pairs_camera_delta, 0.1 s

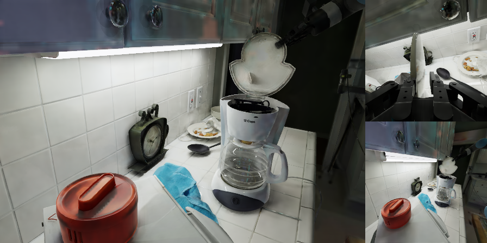R 351 -275 855, -83 49 24, 33 9 94, 20. Camera 498, 3 -94 -35

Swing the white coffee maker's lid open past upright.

position x=+2 y=-1 z=+1 rotation rx=-0.1 ry=+0.1 rz=+0.1 grip=+1
